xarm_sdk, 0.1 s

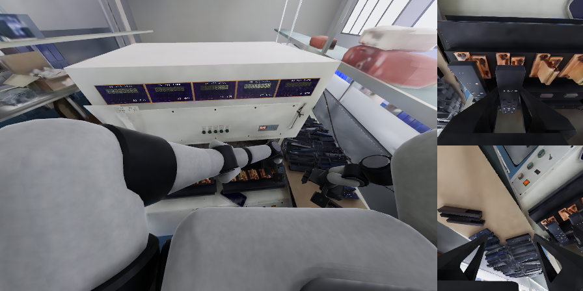R 313 -366 194, 14 -12 -98, 64 77 0, 88. L 481 -218 111, 27 4 -96, -10 99 1, 34. Base. Camera 65 60 715, 70 0 -72, 1 -100 0
right.set_servo_cartesian([312.8, -366.1, 194.4, -179.8, 10.7, 140.6])
right.set_gripper_position(833)
left.set_servo_cartesian([481.5, -217.7, 111.1, 179.4, 15.6, -174.4])
left.set_gripper_position(322)
base.move(0.0, 0.0, 0.0)

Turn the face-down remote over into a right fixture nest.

right.set_servo_cartesian([312.9, -366.2, 194.5, -179.8, 10.7, 140.6])
right.set_gripper_position(848)
left.set_servo_cartesian([481.6, -215.9, 107.3, 179.3, 15.6, -174.4])
left.set_gripper_position(216)
